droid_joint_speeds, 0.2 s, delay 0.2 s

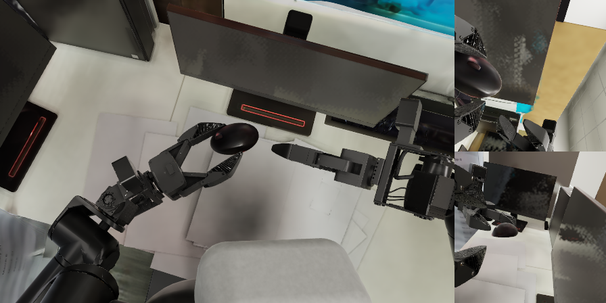R joints -17 -39 13 -123 -154 52 -57, 334 -6 353, 14 88 -46, 16 -48 -86, 57. L joints 39 33 -1 -134 35 -3 -25, 346 91 300, 68 -73 8, -73 -66 20, 63. Camera 146 54 1129, 21 5 -98, 22 -98 0

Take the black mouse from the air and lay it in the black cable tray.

[0.00, 0.00, 0.00, 0.00, 0.00, 0.00, 0.00, 0.38, -0.06, 0.00, -0.04, 0.01, -0.01, 0.00, -0.03, 0.51]
